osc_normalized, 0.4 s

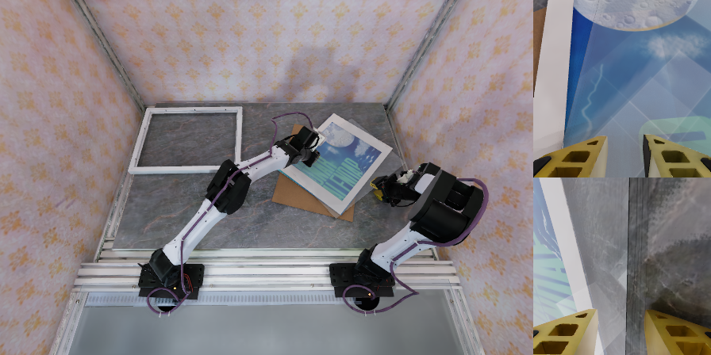R 308 -415 20, 50 35 -80, -64 -47 -61, 28. L 469 -189 23, 49 -51 -71, -72 -70 0, 23. Camera -112 3 852, 49 0 -87, 0 -100 0

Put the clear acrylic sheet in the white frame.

[0.072, 0.039, 0.056, 0.054, -0.091, -0.009, 0.41, 0.000, 0.000, 0.000, -0.004, -0.001, -0.005, 0.49]
